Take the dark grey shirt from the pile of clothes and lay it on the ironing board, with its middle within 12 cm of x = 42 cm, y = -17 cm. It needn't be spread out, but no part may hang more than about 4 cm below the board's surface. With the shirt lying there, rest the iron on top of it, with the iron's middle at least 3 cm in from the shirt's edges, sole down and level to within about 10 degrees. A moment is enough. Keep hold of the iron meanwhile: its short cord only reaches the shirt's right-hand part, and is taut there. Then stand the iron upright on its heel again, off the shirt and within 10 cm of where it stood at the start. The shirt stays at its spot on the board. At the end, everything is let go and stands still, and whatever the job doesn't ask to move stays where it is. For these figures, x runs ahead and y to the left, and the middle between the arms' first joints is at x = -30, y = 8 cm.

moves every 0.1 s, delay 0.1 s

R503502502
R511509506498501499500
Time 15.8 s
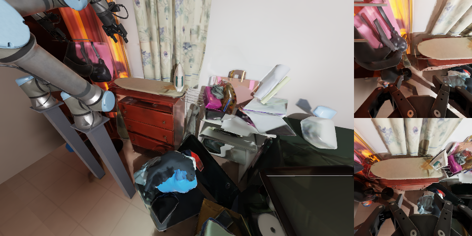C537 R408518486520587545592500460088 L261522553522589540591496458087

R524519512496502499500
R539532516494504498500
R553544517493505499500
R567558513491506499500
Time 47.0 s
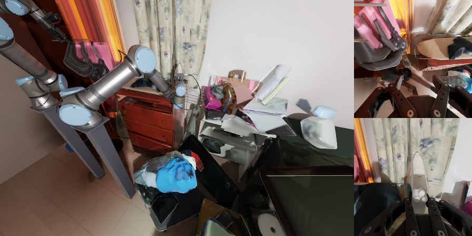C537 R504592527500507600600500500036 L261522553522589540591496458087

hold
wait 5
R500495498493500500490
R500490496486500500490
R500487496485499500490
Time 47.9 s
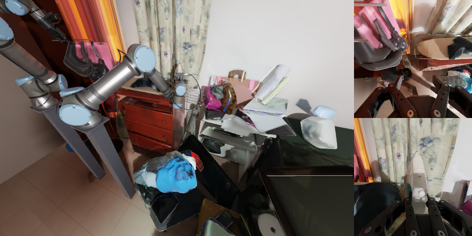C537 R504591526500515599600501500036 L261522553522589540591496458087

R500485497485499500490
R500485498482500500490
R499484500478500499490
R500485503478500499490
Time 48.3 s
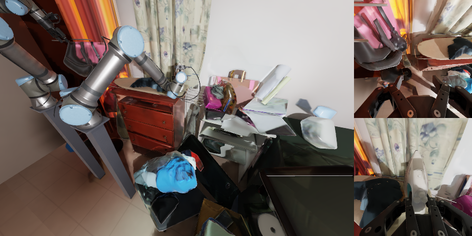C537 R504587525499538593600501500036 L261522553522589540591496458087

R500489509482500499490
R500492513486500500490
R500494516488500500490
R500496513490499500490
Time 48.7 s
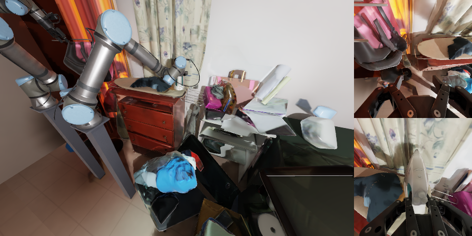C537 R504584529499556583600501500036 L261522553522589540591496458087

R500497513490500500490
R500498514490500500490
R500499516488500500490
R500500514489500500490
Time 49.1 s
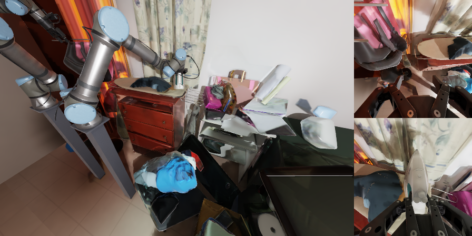C537 R504583535500566575600500500036 L261522553522589540591496458087

R500501513488500500490
R499502513488500500490
R499503514487500500490
R500503513489500500490
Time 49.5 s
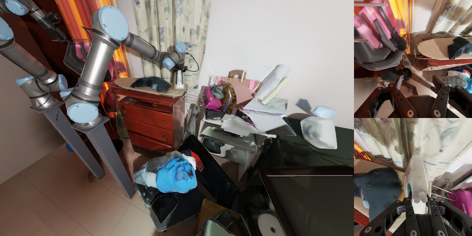C537 R504583540500576564600500500036 L261522553522589540591496458087

R500504513489500501490
R500504514488500501490
R500505514487500501490
R499504512489500500490
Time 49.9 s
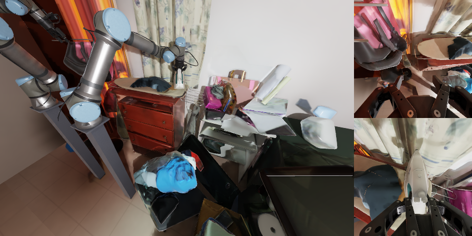C537 R504583545500585553600500501036 L261522553522589540591496458087

R499498505493498500490
R498491500496496500490
R498485499498494500490
R499481500498494500490
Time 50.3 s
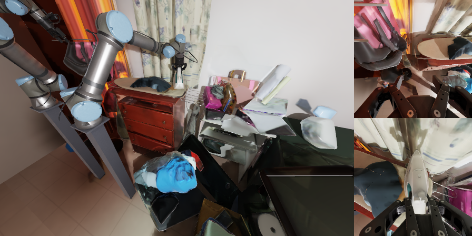C537 R503582546497589546600501505036 L261522553522589540591496458087

R499479499498494499490
R499481499499496499490
R497484497499492499490
R496482496499487499490
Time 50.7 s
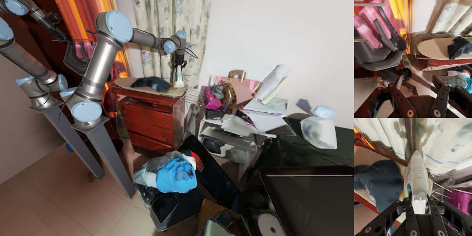C537 R502577546495590543599500511036 L261522553522589540591496458087

R496482495499485499490
R495484494499485500490
R495485494499485500490
R495485495499485499490
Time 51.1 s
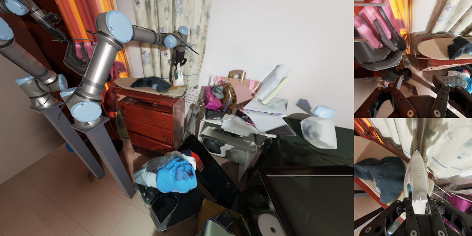C537 R500572544487591540595501531036 L261522553522589540591496458087

R492488497499485499490
R488489500499484499490
R488491501499486500490
R488493503500487500490
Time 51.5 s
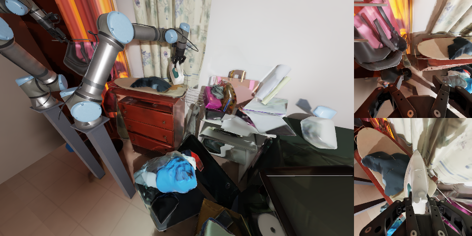C537 R497568543480592535587500549036 L261522553522589540591496458087

R487495505500487500490
R484495506500486500490
R488496505500490499490
R489496504500490499490
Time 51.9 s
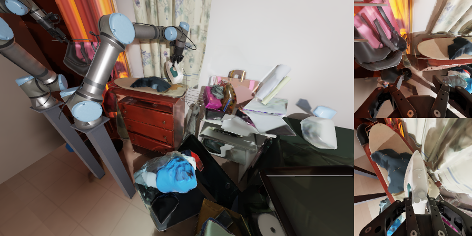C537 R492567544475592531579501562036 L261522553522589540591496458087

R488496504501490499490
R486494505501488500490
R488495504500490500490
R489494504500490500490
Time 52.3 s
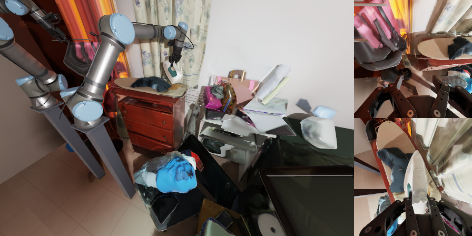C537 R488567545471592528570500571036 L261522553522589540591496458087

R490496503500491500490
R491497504500492500490
R492496504500493500490
R492497503500494500490
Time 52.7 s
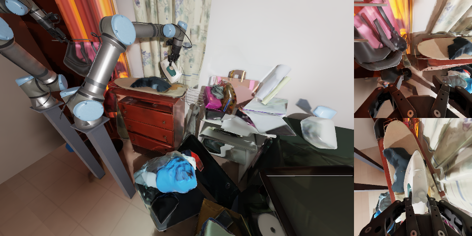C537 R484566547469592524562501578036 L261522553522589540591496458087

R493496502501494500490
R494497502501495500490
R495496502500495499490
R495497503500496499490
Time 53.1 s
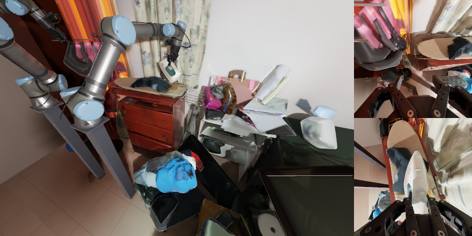C537 R482566547467592522557500582036 L261522553522589540591496458087

R495497502500496500490
R496497502501497500490
R496497502500497500490
R496497502500497500490
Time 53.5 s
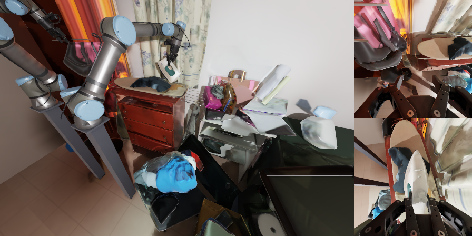C537 R481566548467592521554500584036 L261522553522589540591496458087

R496496501500497500490
R497497501501497500490
R497497502
R497497501500497500490
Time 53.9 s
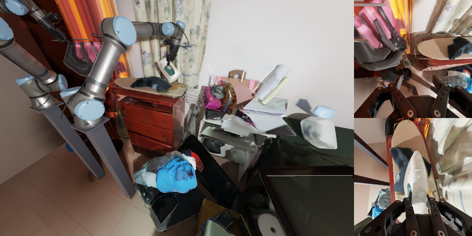C537 R480565548466592520551500586036 L261522553522589540591496458087

R496497501
R497497501500497500490
R497498501
R497497501501497500490
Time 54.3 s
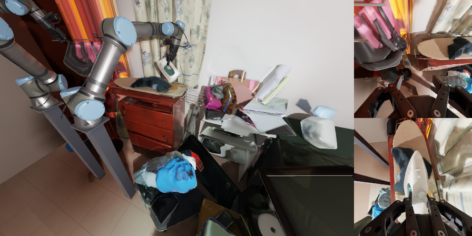C537 R479565548465592518548501588036 L261522553522589540591496458087

R496497502
R496496502501497500490
R497496502
R499496501
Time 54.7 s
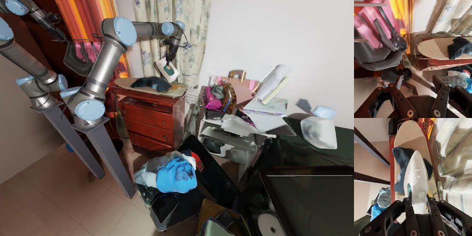C537 R478565548465592518546500589036 L261522553522589540591496458087

R499497500
R499498500
R499498500
R500497501
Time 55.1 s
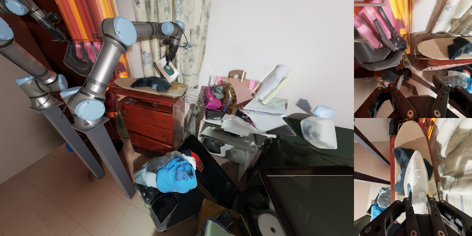C537 R477565548465592518546500589036 L261522553522589540591496458087

R500497500
hold
hold
hold
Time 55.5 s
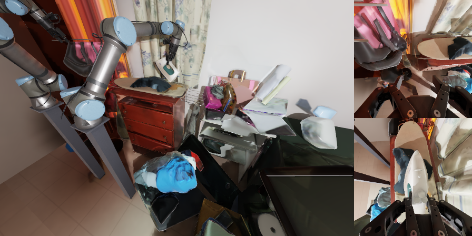C537 R477564549465592518545500589036 L261522553522589540591496458087

hold
R496505502499500499490
R493510503
R491513505
R495508503
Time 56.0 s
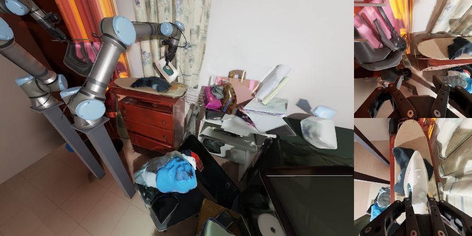C537 R475567549466592517545500589036 L261522553522589540591496458087

R496505502499500498490
R498504501499500497490
R493504503496500492490
R490503506494500489490
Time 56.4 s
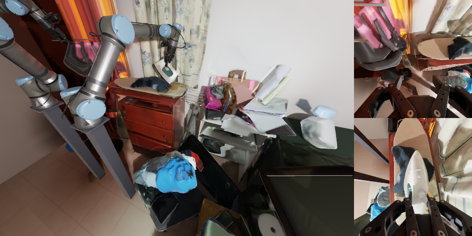C537 R474569550469594516545500589036 L261522553522589540591496458087

R489502506494500489490
R490502506494500489490
R489502505494500489490
R489502506494500489490
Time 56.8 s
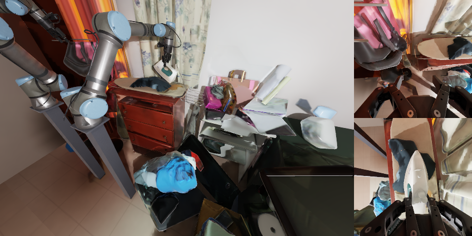C537 R470569552484598508545500589036 L261522553522589540591496458087

R491503505495500490490
R491503505495500490490
R491503505495500491490
R492503504496500492490
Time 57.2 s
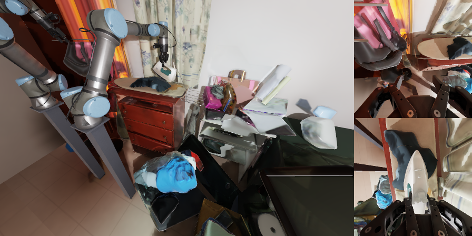C537 R466570554497600501545500589036 L261522553522589540591496458087

R493503504496500493490
R493504504497500494490
R493504504497500494490
R493504503497500495490
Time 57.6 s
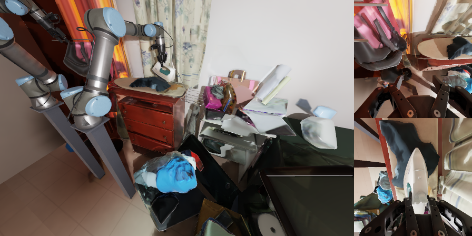C537 R465571555505600498545500589036 L261522553522589540591496458087

R493503503497500495490
R494504503497500496490
R496504503498500497490
R496504503498500497490
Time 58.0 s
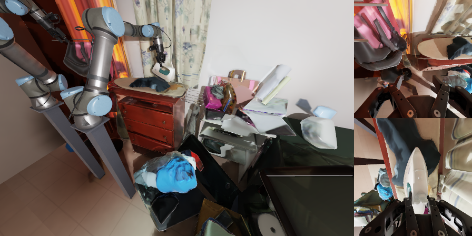C537 R463571556511599494545500589036 L261522553522589540591496458087

R496504502498500497490
R496504502498500497490
R496504502498500498490
R496504502498500498490
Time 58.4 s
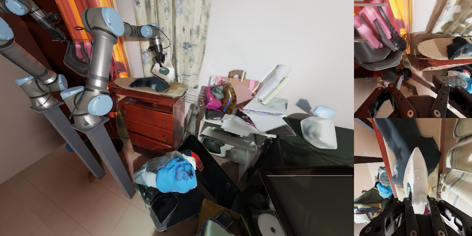C537 R462572556515599493545500589036 L261522553522589540591496458087

R496504502498500498490
R497505501499500498490
R497505501499500498490
R497504501498500498490
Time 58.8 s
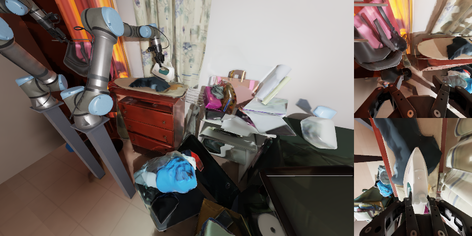C537 R461572556518598492545500589036 L261522553522589540591496458087

R496504502498500498490
R496505502498500498490
R496505502499500497490
R496505502498500498490
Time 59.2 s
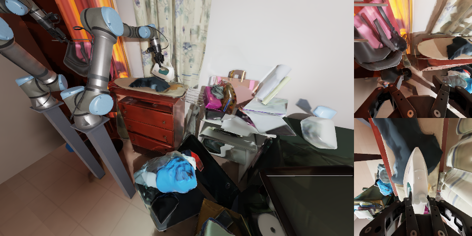C537 R461572557521597490545500589036 L261522553522589540591496458087

R496504502
R497504502
R498504501
R498504501
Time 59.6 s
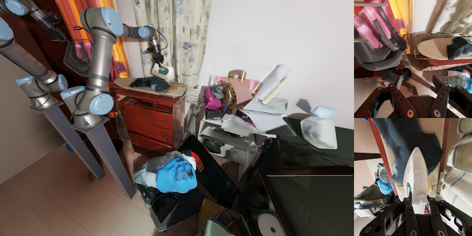C537 R460572557522597489545500589036 L261522553522589540591496458087

R498504501
R498504501
R498504501
R498504501
R498504501
R498504501
R498504501
R498504501
R498504501
R498504501
R498505501498500498490
R498506501498500496490
R499507501497500495490
R500507500497500495490
R500506500497500495490
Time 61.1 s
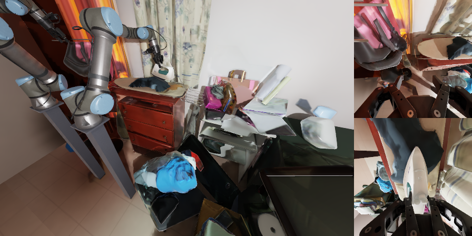C537 R460573557527595487545500589036 L261522553522589540591496458087

R500507499497500496490
R499506499
R499506499
R499506499
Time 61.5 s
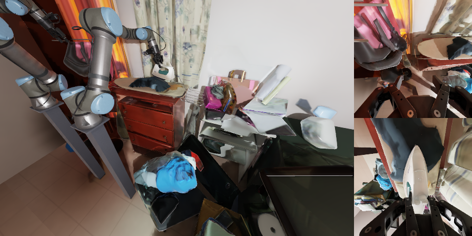C537 R460573557531594485545499589036 L261522553522589540591496458087

R499506499
R499506499
R499506499
R499506499
R499506499
R499506499
R499506499
R499506499
R499506499
R499506499
R503503497501500504490
R508500495503500508490
R511497493504500511490
